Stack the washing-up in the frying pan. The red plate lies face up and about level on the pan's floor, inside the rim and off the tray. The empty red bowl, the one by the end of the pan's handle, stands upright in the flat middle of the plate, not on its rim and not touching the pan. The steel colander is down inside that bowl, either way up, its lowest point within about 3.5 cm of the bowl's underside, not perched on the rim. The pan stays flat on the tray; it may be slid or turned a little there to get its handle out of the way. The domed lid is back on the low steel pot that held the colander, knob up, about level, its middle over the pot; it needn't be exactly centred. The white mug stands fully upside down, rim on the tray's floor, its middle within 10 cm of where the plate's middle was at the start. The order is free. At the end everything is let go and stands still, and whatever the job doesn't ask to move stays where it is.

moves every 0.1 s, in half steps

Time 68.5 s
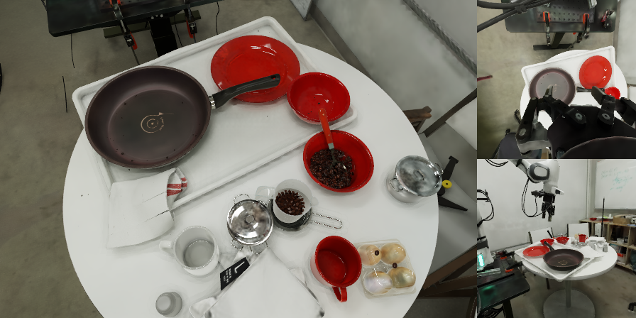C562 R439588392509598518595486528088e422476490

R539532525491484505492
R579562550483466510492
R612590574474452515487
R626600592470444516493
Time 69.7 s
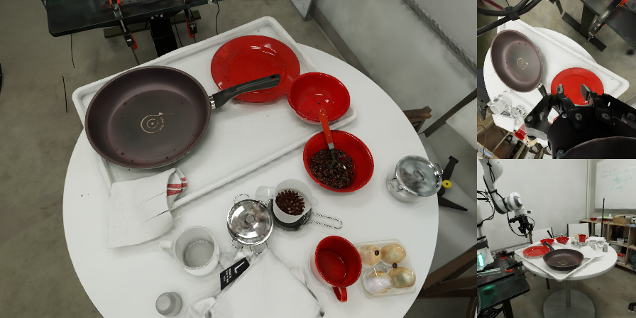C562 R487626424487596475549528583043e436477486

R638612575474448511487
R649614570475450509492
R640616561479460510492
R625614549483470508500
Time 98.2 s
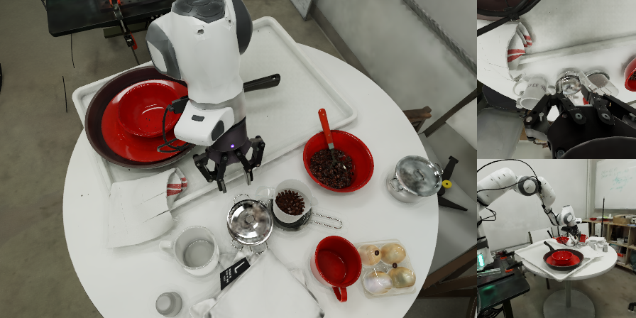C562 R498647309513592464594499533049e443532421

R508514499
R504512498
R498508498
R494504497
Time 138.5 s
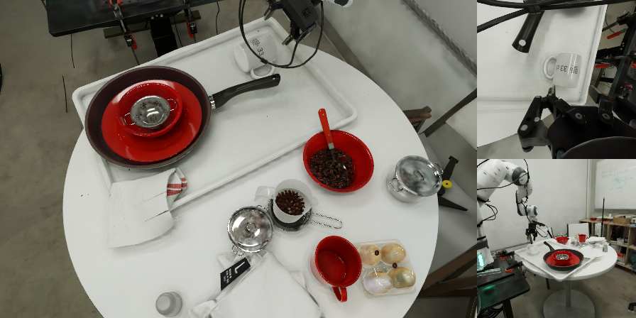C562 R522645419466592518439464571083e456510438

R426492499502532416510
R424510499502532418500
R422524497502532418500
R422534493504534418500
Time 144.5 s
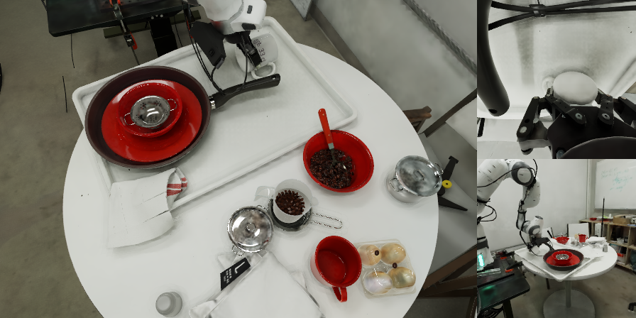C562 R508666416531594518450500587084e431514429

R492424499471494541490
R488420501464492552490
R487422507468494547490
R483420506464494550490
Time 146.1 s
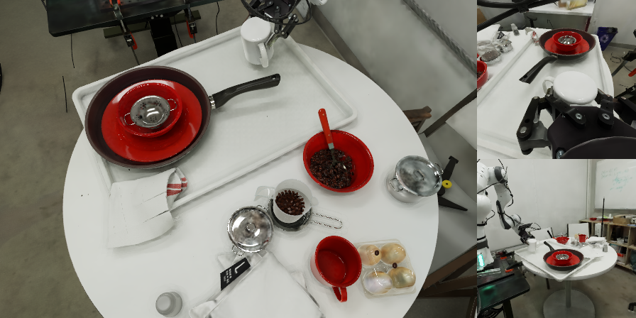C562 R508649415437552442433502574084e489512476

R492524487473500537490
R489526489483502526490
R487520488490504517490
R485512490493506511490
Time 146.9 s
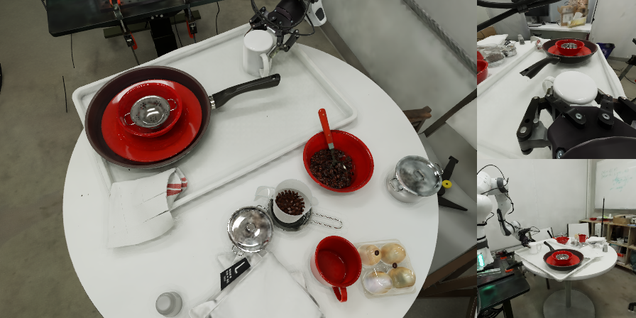C562 R509656413433539437432501573084e497526478

R481494504499504506490
R481494504499504506490
R483494504499504506490
R485494504499504506490
R489494505
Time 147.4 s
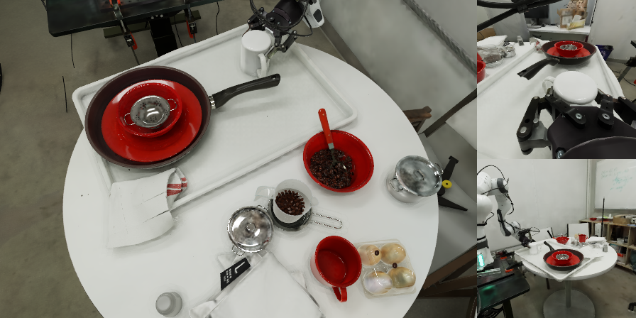C562 R507656413432537437432500573084e498526478

R495494505
R499494506
R502496504
R502496504
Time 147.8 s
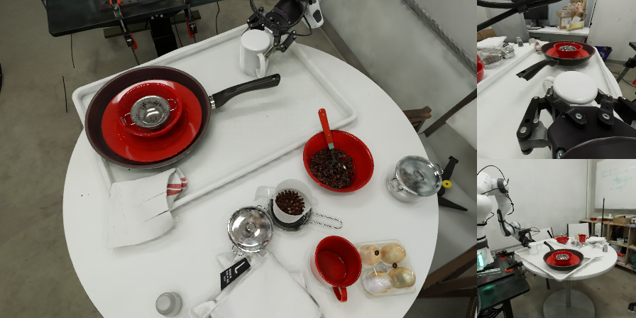C562 R507655413431536437432500574084e498526477

R500498504
R498498504
R498498504
R498498504
R498498504502502498514
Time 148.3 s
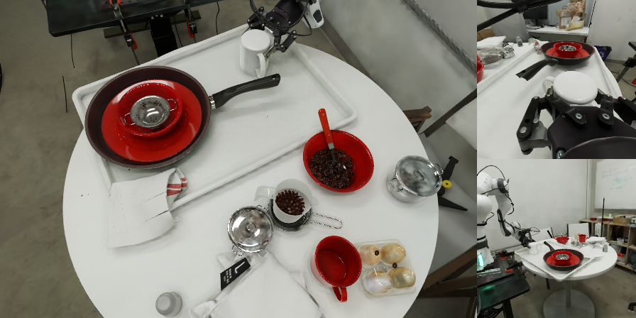C562 R507656413431537438433500574084e497526477

R498496502502500500505
R500496502502500500505
hold
hold
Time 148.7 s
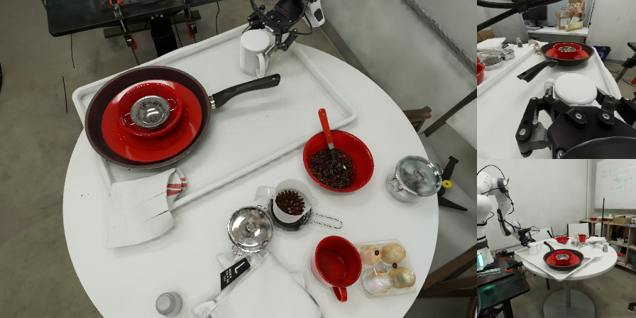C562 R507654413431536438433500575088e497526477

R498506504
R496508503
R496508502
R498506502
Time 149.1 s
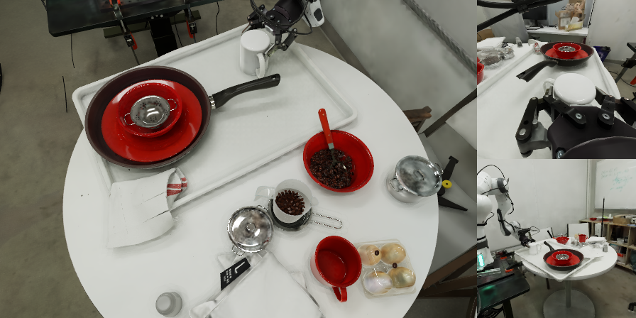C562 R507654414431537438433500575088e497526477

R500506500
R513498512
R528490521
R546472538
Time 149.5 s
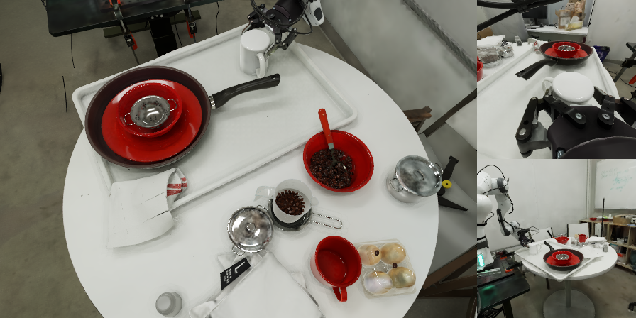C562 R508655415431538439433499574088e497525478

R561454548
R568422553
R570398553
R563370548
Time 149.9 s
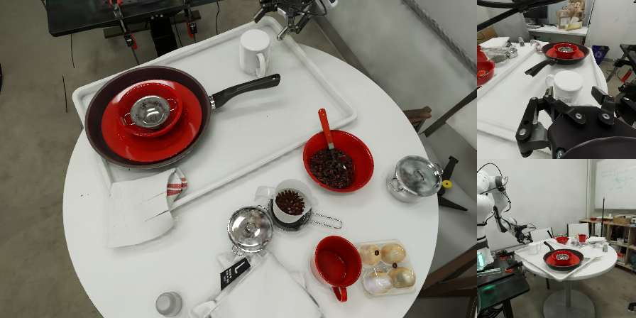C562 R516646423431538438433499574088e496521481

R555352543
R537386527
R520428515
R503468504
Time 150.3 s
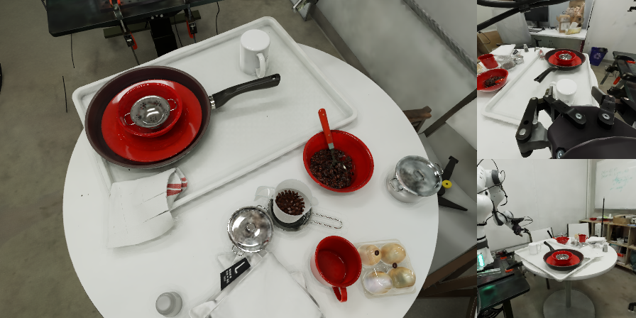C562 R523630428432539438433499574088e492513485

R494492499
R490500499
R496500498
hold
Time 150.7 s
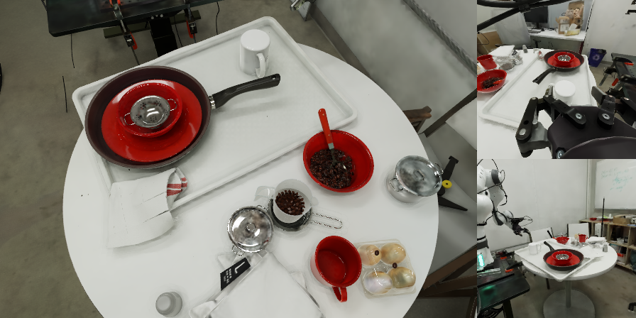C562 R522629428431538439433498574088e492512485

R504500497
R506500497
R506500497
R508500499
R508500499
R506502499
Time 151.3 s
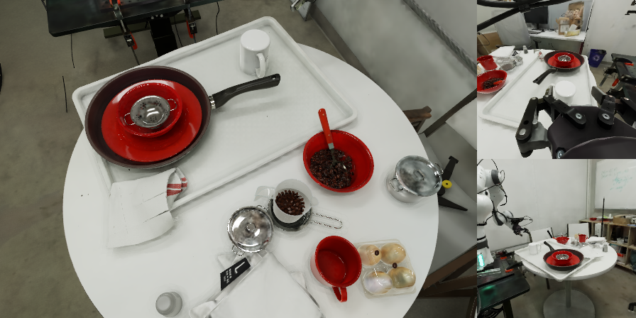C562 R522629428431537438433499574088e492513485

R504502498
hold
hold
hold
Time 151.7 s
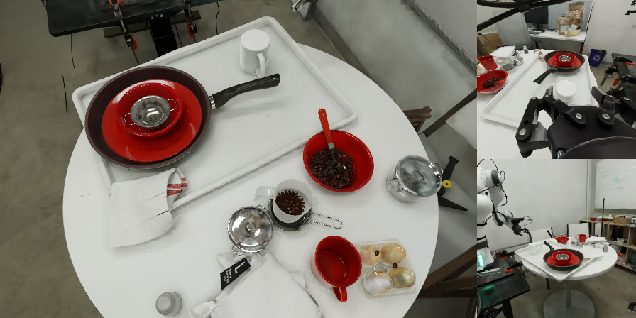C562 R522629427431537438433499574088e492513485

hold
hold
hold
hold
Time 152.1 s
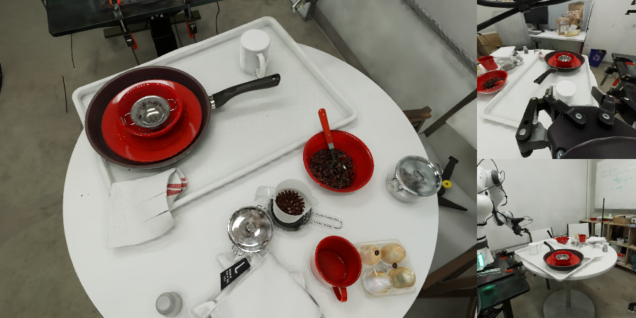C562 R522629427431537438433499574088e492513485

hold
hold
hold
hold
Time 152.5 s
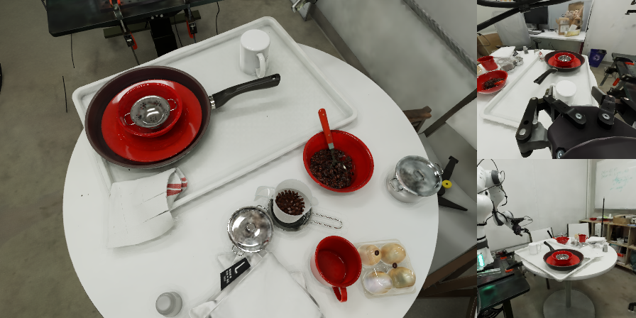C562 R522629427431537438433499574088e492513485

hold
hold
hold
hold
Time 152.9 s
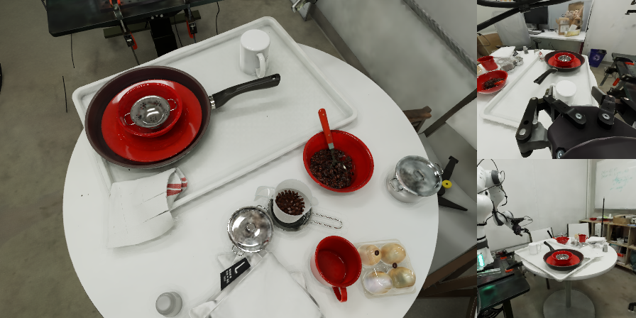C562 R522629427431537438433499574088e492513485

done
